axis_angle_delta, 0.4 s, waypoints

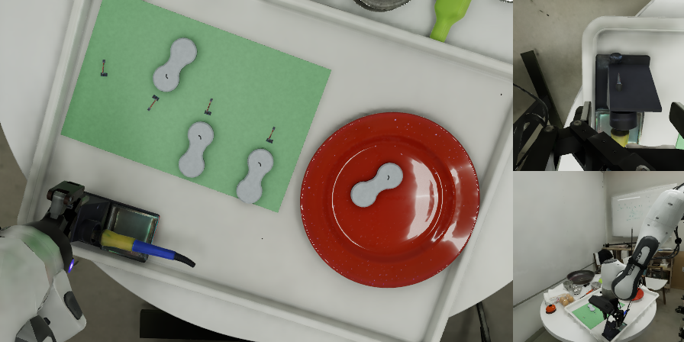R 528 223 75, 0 0 -100, 96 -27 0, 82. Camera 725 -34 855, -15 2 -99, 2 -100 -3

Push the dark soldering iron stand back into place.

position: 0.4 0.1 -0.3; rotation: -0.32 0.19 -0.93 1.3; gripper: 8.2
